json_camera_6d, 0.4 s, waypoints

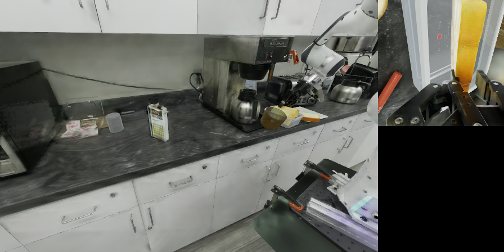R 548 -113 894, -65 70 29, -67 -37 -64, 29. Camera 619, -1 -88 -48
{"arm": {"position": [0.548, -0.113, 0.894], "rotation": [0.342, 0.614, -0.711, -0.675, -0.366, -0.641], "gripper": 0.029}}

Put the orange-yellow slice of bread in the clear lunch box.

{"arm": {"position": [0.544, -0.111, 0.898], "rotation": [0.333, 0.645, -0.688, -0.681, -0.340, -0.649], "gripper": 0.036}}
